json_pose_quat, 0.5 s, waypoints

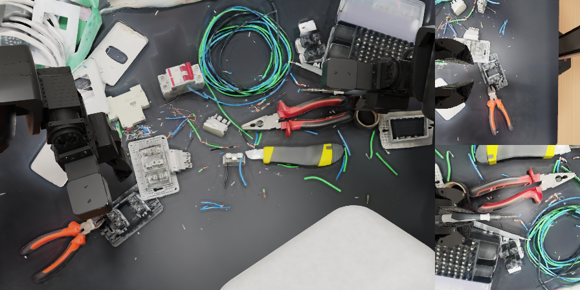R 389 -280 23, 25 8 -96, 90 -38 21, 16. L 348 185 132, -26 0 -97, 0 100 0, 28. Camera 161 61 1077, 19 -6 -98, -31 -95 0
{"right": {"position": [0.389, -0.280, 0.023], "rotation": [0.039, 0.820, 0.557, 0.129], "gripper": 0.016}, "left": {"position": [0.348, 0.185, 0.132], "rotation": [0.129, -0.001, -0.992, -0.001], "gripper": 0.028}}

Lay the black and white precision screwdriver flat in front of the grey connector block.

{"right": {"position": [0.375, -0.275, 0.058], "rotation": [0.038, 0.815, 0.563, 0.129], "gripper": 0.000}, "left": {"position": [0.347, 0.186, 0.132], "rotation": [0.127, -0.003, -0.992, 0.000], "gripper": 0.029}}
